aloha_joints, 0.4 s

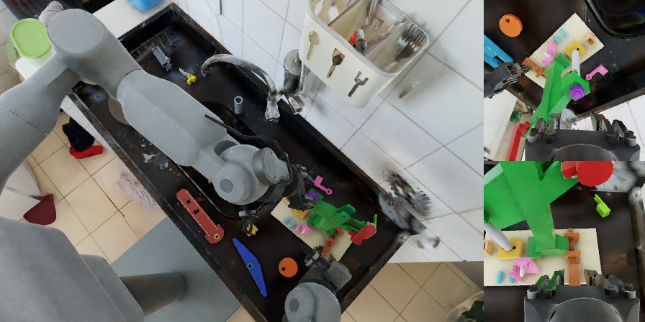R joints 39 20 -102 114 116 -15 37, 492 -291 223, 52 6 -86, 10 -100 -1, 33. L joints -31 -75 65 -97 48 -33 56, 530 -152 404, 47 -34 -82, 60 80 0, 45. Camera 293 -157 1080, 23 25 -94, 73 -68 0
[-0.546, -1.306, 1.138, -1.688, 0.845, -0.579, 0.973, 0.51, 0.688, 0.357, -1.787, 1.998, 2.029, -0.270, 0.647, 0.37]

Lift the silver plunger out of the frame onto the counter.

[-0.517, -1.295, 1.162, -1.693, 0.901, -0.572, 0.931, 0.50, 0.688, 0.357, -1.787, 1.998, 2.029, -0.270, 0.647, 0.38]
